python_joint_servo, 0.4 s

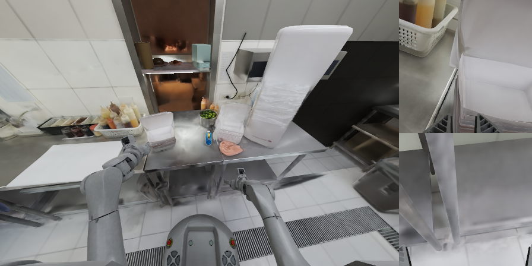R joints -68 0 0 -103 0 -54 -1, 452 -237 -133, 52 -2 -85, -1 -100 2, 119. L joints 67 -8 -20 -137 -24 60 13, 552 360 155, 83 17 -53, 35 -90 26, 23. Camera 63 23 689, 75 -1 -66, 0 -100 1
right.servo_j([-1.180, -0.001, 0.000, -1.798, 0.001, -0.940, -0.019])
right.gripper.move(0.119)
left.servo_j([1.169, -0.135, -0.342, -2.385, -0.411, 1.047, 0.230])
left.gripper.move(0.023)

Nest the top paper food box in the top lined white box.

left.servo_j([1.114, -0.107, -0.356, -2.297, -0.418, 0.997, 0.210])
left.gripper.move(0.022)
